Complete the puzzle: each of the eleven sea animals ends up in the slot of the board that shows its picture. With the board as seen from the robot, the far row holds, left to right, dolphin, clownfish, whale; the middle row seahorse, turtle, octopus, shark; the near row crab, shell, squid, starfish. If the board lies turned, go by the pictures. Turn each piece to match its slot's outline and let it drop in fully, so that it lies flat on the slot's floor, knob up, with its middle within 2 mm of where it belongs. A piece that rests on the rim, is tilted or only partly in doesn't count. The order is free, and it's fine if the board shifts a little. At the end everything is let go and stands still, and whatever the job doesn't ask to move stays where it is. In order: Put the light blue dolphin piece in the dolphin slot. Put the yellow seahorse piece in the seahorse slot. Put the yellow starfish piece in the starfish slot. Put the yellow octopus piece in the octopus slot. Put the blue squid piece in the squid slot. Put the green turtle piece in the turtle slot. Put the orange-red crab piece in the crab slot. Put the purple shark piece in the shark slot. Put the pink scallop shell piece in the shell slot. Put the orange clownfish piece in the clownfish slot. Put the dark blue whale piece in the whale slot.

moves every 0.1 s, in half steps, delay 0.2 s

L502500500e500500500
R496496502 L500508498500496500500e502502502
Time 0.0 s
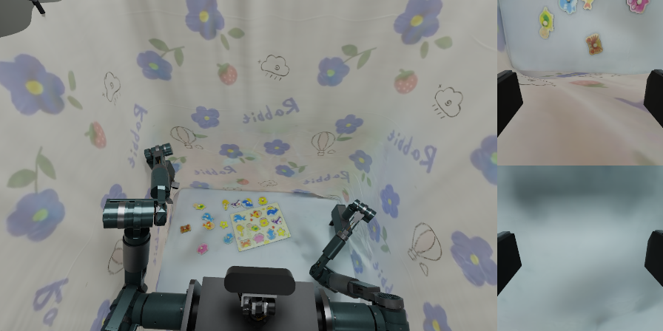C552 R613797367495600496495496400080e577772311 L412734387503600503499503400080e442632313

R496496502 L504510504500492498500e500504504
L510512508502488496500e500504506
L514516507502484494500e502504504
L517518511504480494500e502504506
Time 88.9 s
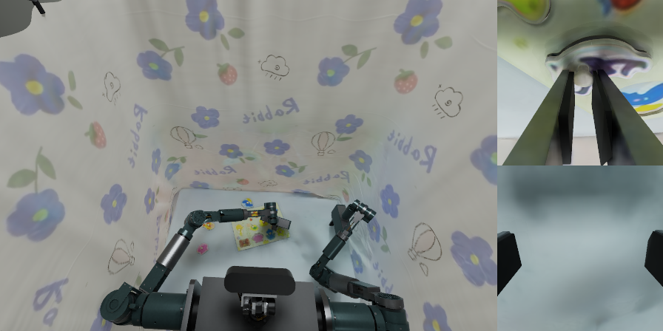C552 R613797367495600496495496400080e577772311 L543808391521588543407504536011e451710346

Le494514502
Le494512502
L502502498500498498524
L500500500500498498524
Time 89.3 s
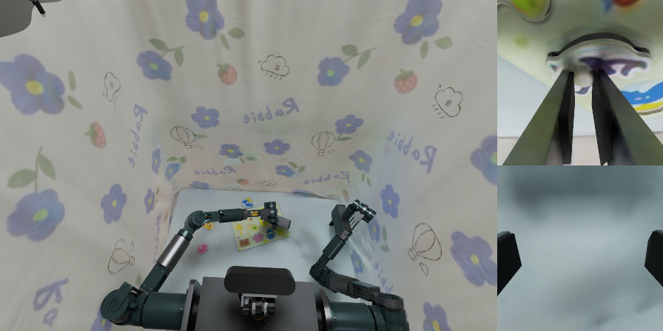C552 R613797367495600496495496400080e577772311 L543808392521588543407504537011e450711346

L500500500500500500511
hold
hold
hold
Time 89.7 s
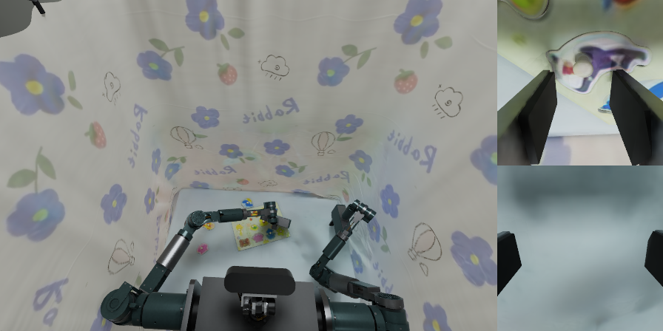C552 R613797367495600496495496400080e577772311 L543808392521588543407505536034e450712347

L500488500
L500474500
L486456501
L472446503
L448450504
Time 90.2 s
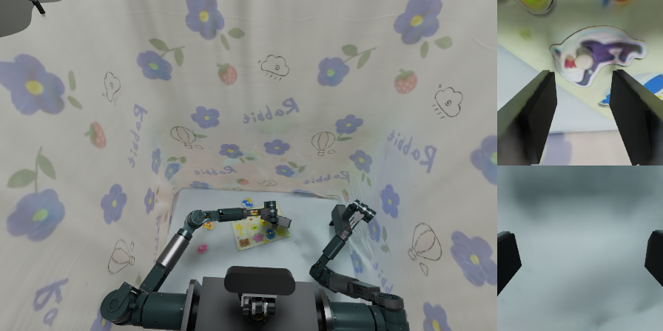C552 R613797367495600496495496400080e577772311 L542805391521588543407504536034e448709348

L426458505
L434474503e429480525
L444484510e441492517
L472494501
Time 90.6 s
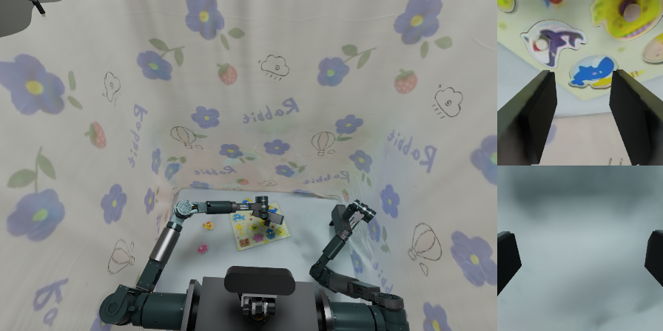C552 R613797367495600496495496400080e577772311 L531795392521588543407504536034e437701353

L494498500
hold
hold
hold
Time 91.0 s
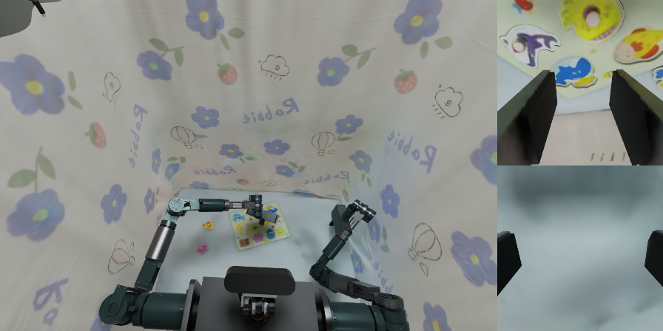C552 R613797367495600496495496400080e577772311 L525794392520588543407504536034e431700355

hold
L498502498e500498500
L496504492498502502500e500494500
L491506484496504506500e504488498
L487510475492506508500e508480498
L483514469490508510500e510474496
L475516467491508514500e512470495
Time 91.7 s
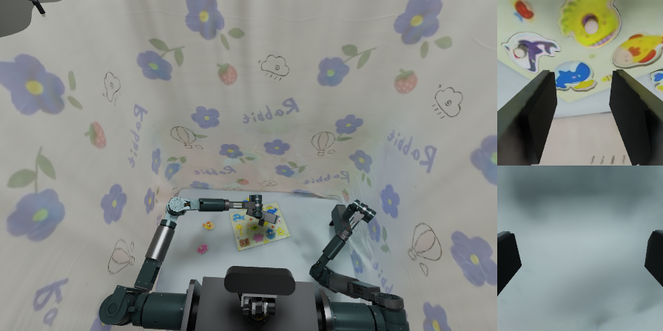C552 R613797367495600496495496400080e577772311 L524795390519590540407503537034e431698354

L468516461489508517500e514466493
L462516460487510517500e514462491
L456516460487508517500e514458489
L448514462485506519500e515456487
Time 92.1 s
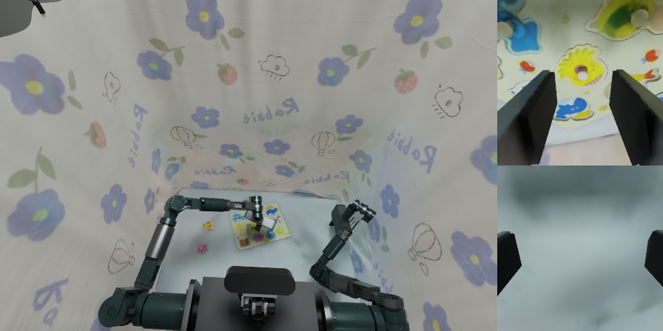C552 R613797367495600496495496400080e577772311 L519799381512594531410497543034e434692353

L444510462483504519500e517454485
L441506469485502517500e517452483
L437504471485498517500e519450479
L437498477485496517500e519452477
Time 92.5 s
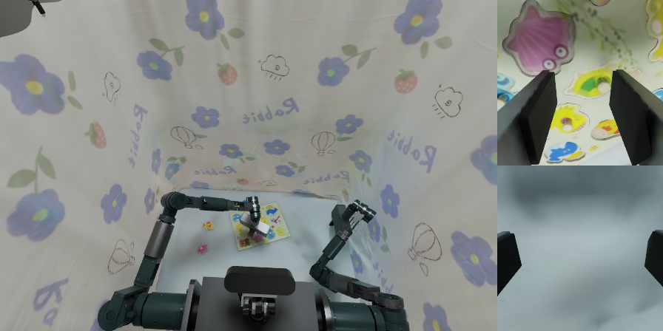C552 R613797367495600496495496400080e577772311 L508802372500598518413491548034e437682350

L437494481485494515500e519450475
L439490489486490511500e519450473
L446484494488486507500e517452473
L452480502490484504500e517456471
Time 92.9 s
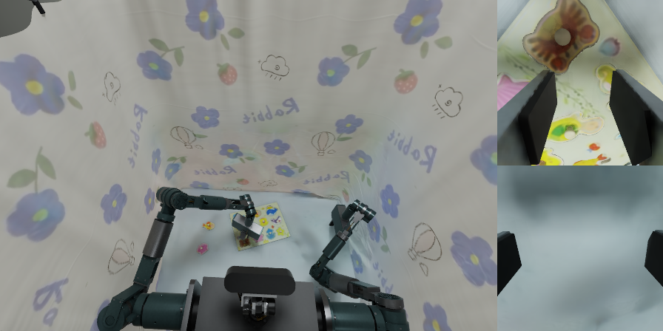C552 R613797367495600496495496400080e577772311 L495802366489599504412488546034e441672345

L456476510492482502500e517460471
L459474518494482502500e517460471
L465470526498480498500e515462469
L469468531502480496500e513464469
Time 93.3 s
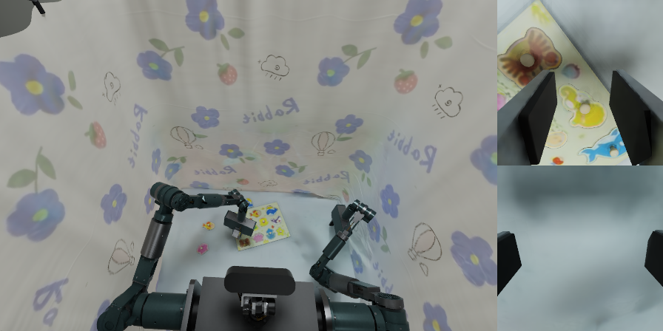C552 R613797367495600496495496400080e577772311 L485797366487599495407489535034e445662339

L472466535502480496500e513468471
L478466539504480494500e513472473
L482466541508482492500e511474473
L484466541508484492500e509476476
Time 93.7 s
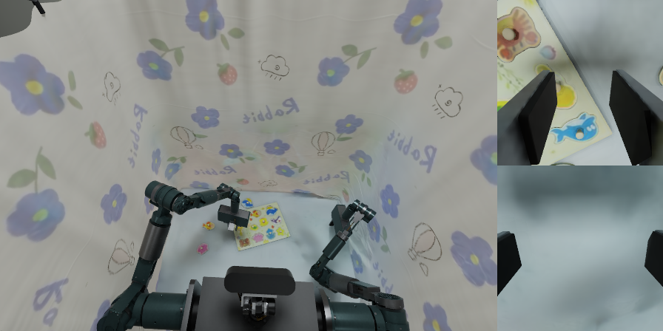C552 R613797367495600496495496400080e577772311 L479791372492599493402493521034e448655333

L484466541508486494500e507482480
L488470535506488494500e505484484
L491476526506490494500e505488488
L493484520506494496500e504492490
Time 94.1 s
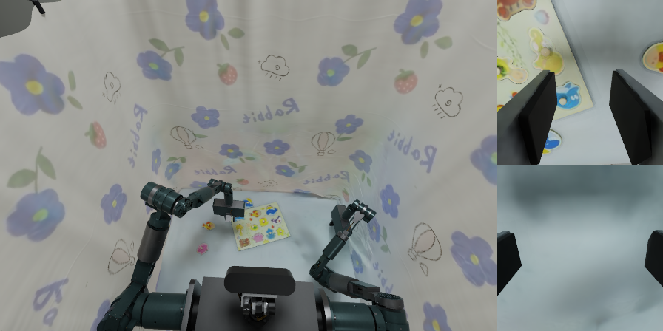C552 R613797367495600496495496400080e577772311 L476784381498600497400498509034e449651329

L495490512e502496494
L498496506e502500500
hold
hold
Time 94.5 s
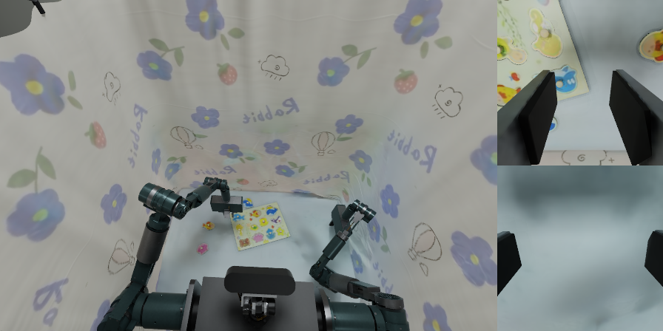C552 R613797367495600496495496400080e577772311 L475781384501600500400501505034e450649327

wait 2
L485508489496496500500e500502502
L450530462486486501500e500506506
L411548430474476501500e501512512
L386556405468466499500e501516518
